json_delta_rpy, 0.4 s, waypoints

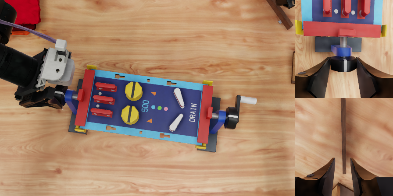R 564 -321 81, 45 22 -86, 48 -88 3, 28. L 317 183 110, -19 -68 -70, -98 13 13, 46. Camera 148 -1 755, 24 0 -97, 0 -100 0

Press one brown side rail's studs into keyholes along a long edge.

{"right": {"position": {"x": 0.7, "y": 0.0, "z": -10.1}, "rotation": {"roll": 1.0, "pitch": 0.6, "yaw": 0.7}, "grip": 0.32}, "left": {"grip": 0.00}}
